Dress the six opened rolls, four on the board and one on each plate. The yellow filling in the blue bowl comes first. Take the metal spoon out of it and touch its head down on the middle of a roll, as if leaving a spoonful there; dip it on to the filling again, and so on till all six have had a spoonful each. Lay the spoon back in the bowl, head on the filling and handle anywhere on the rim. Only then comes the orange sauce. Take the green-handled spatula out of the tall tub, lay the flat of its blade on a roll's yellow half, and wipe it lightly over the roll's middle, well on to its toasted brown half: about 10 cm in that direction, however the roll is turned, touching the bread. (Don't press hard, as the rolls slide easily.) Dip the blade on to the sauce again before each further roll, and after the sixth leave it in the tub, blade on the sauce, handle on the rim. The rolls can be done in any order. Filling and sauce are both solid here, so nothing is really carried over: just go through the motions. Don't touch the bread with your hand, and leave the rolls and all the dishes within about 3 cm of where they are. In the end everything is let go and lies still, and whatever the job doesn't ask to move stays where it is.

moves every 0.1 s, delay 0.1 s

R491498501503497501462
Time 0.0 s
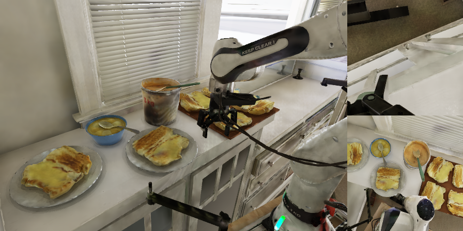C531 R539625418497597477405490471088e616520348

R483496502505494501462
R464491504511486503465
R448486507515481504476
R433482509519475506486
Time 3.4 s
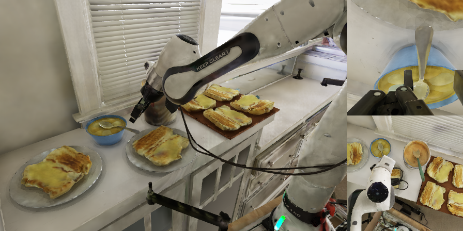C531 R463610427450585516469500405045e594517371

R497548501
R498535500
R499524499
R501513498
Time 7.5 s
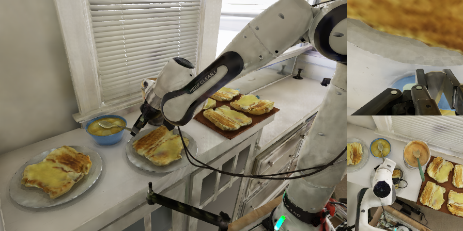C531 R461625427450585516470500405022e587519376

R479467446499500497490
R476471436499500496490
R474478432499500495490
R473485432499501494490
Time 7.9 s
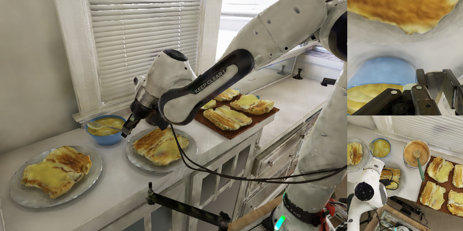C531 R455617411452586515470499405022e589518372

R471491434498501492490
R469496435497501491490
R465504435496501488490
R461511436495501486490
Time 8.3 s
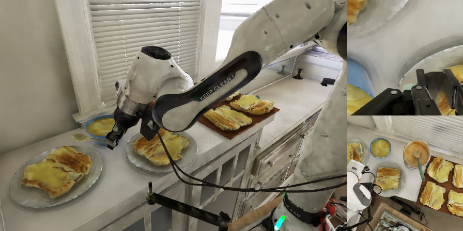C531 R449613390459590514470501405022e587519370

R462521447494501486490
R464528459494502486490
R471530477495501490490
R477527489496501493490
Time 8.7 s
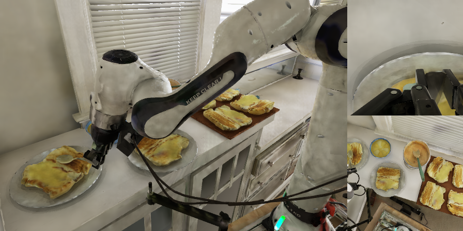C531 R443618373471595510469501405022e576522375

R483518497498501496490
R488509500
R493505499
R495505499
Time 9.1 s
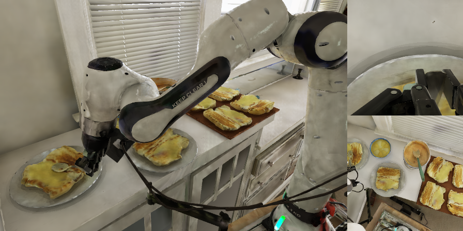C531 R439622372474596507468499405022e570525379

R496505499
R496505499
R498497502
R500488505
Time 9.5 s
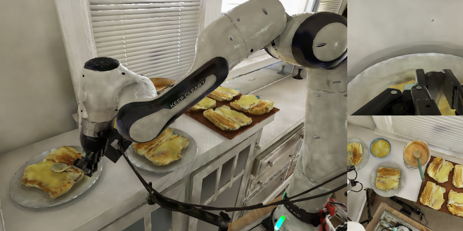C531 R438622372475597508468500405022e569526379

R507475519500498499490
R514463532499497499490
R525455552499496499490
R534450568499495499490
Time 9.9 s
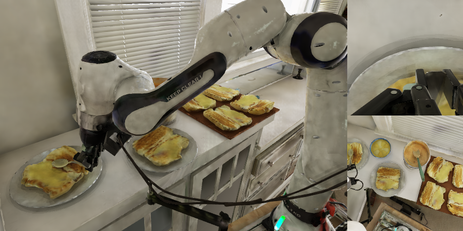C531 R438619377477597508468500405022e570525379

R542453578500494499490
R547459582500493499490
R550472583500493499490
R552483582500493499490
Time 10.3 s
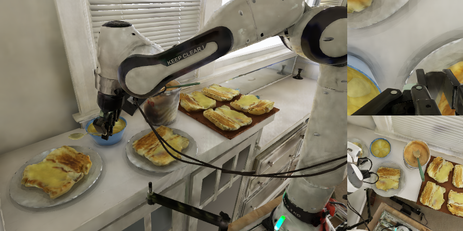C531 R447607401479598506472500404022e577522380

R550502575499493499490
R546517568499493499490
R536529547499495500490
R526536530500496501490
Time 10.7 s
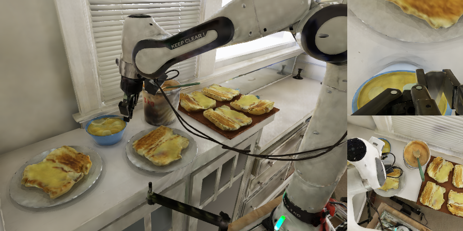C531 R460608425483598504478500403022e582521381

R513531512500497503490
R506524503500498504490
R503512501500498505490
R504506501500498504490
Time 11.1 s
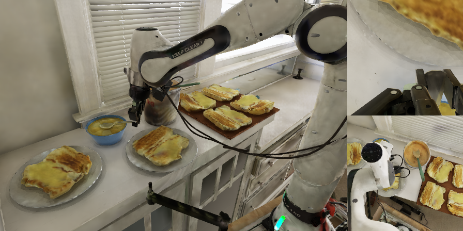C531 R464617430484599503479500402022e581521384

R504503501500499504490
R504502501500499504490
R504502501500499504490
R504501501500499503490
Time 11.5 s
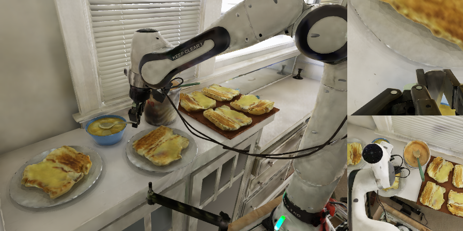C531 R463618430484599503480500402022e581521384

R508492500
R511482498
R527471493501499500490
R541462488501498499490
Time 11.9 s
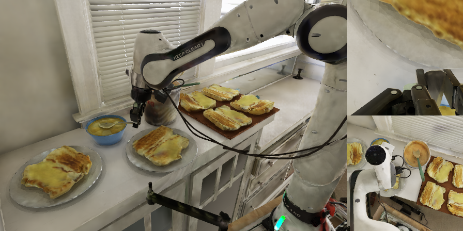C531 R464618430482598502481499402022e583521382

R560462482501496496490
R574464478501496495490
R583473476501496495490
R587481475501496495490
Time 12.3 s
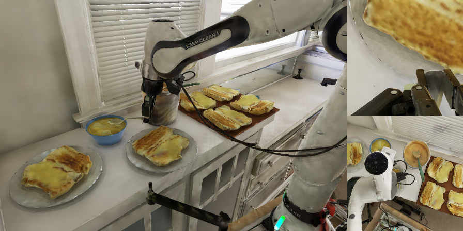C531 R477610426484599501485498401022e592518372

R588491475501495495490
R587498474501495495490
R583509473501495495490
R579517472500496496490
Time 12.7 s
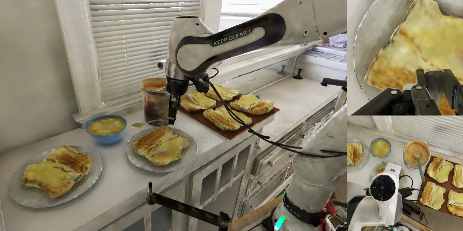C531 R501609421490600500489499401022e606518357

R563526476500496497490
R548531480500497499490
R529526486
R514520492
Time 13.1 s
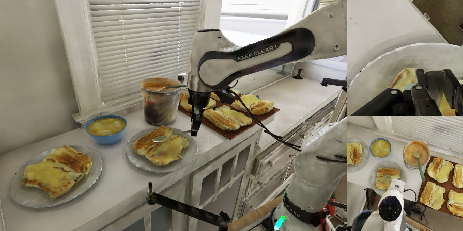C531 R519618415495600499493499400022e616520348

R504509496
R501503497
R500501497
R500499497
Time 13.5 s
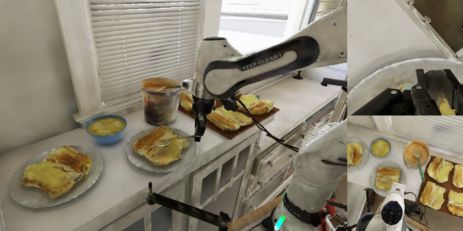C531 R521622414494600500493500400022e618521346

R500499496
R500499496
R500499497
R499499497
R499499499
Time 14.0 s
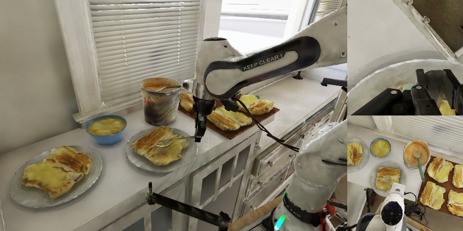C531 R521622413494600500494499400022e619521346

R499498500
R499498501
R499498501
R499498501
R499498501
R499499501
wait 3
R497491501
R494482502
R480470507
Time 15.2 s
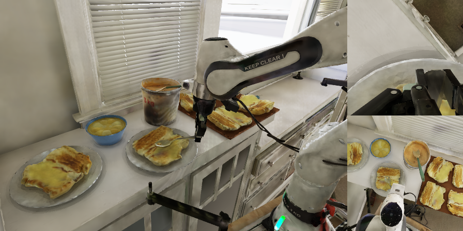C531 R521621413493600500494500400022e619521346

R467460512
R451458518
R437460525499501497490
R427470531498501495490
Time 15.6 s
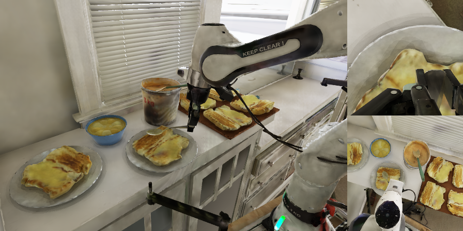C531 R512610415488599502494501400022e617520348

R420479535498500494490
R416491538498500494490
R414499539498500495490
R417515538497501495490
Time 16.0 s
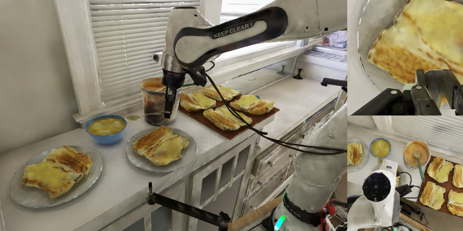C531 R491602423487599502494502400022e603517362

R420528536497501495490
R438540530498501496490
R453546524499501497490
R470539517
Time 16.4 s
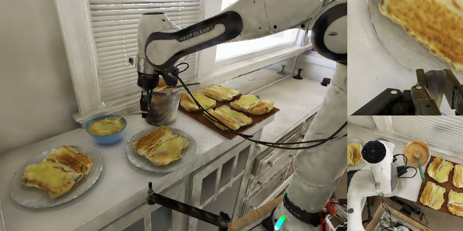C531 R472609431489599500494500400022e586519379

R482529511
R489514507
R492505505
R494501505
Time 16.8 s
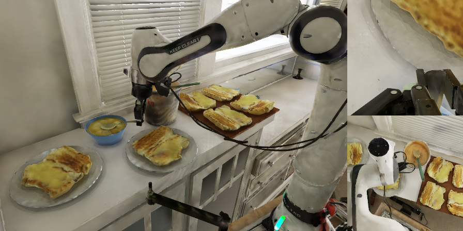C531 R467618433490599499494498400022e580522386

R495501505
R495502505
R496502505
R496493504
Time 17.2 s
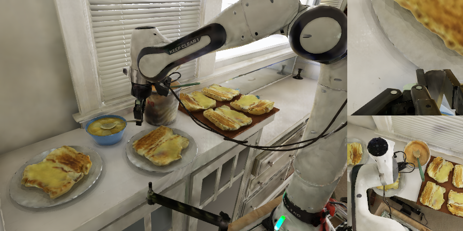C531 R466618434490599500494499400022e580522386

R498484504
R505465505499499498490
R512449506
R527434513499498497490
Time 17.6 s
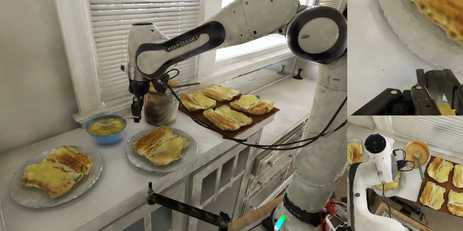C531 R465614435490599501493500400022e580522386

R540424518499496498490
R557424526499495498490
R568429531498495499490
R578442537497495499490
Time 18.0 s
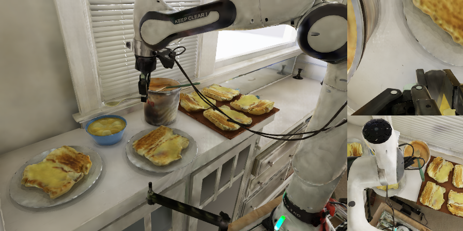C531 R474593442492600503495502400022e585520383

R582453539497494499490
R585466542496494499490
R584474543496494500490
R584483544496495500490
